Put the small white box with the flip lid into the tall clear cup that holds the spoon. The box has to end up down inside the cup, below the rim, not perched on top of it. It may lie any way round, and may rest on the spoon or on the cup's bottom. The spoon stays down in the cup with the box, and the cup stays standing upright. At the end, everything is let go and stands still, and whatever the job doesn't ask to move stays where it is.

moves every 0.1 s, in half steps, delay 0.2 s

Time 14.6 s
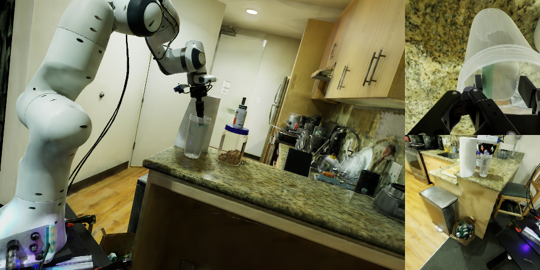C511 R513549545533594500502500600050e443470437

R498506499
R498506499
R498506499
R498506499
R498506499
R498506499
R498506499
R498506499
R496494501
R491484501
R483458501
R475432500
R464396501
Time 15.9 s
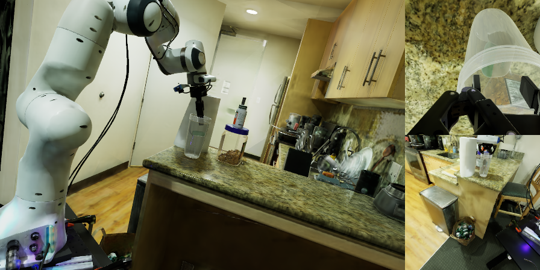C511 R513549545533594499502500600053e442470437

R459368504
R458368506501502503534
R462378509501500503534
R470410509501500504531
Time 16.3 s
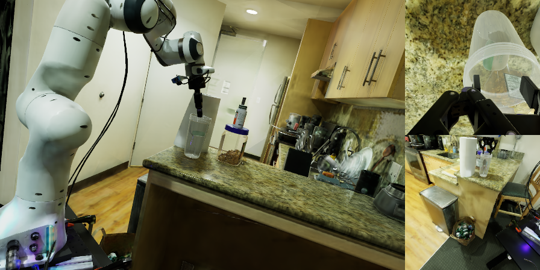C511 R509538544534594498502501600055e440468435

R478436510500500506522
R488460511500500506512
R493472510500498506500
R494478511502498507500
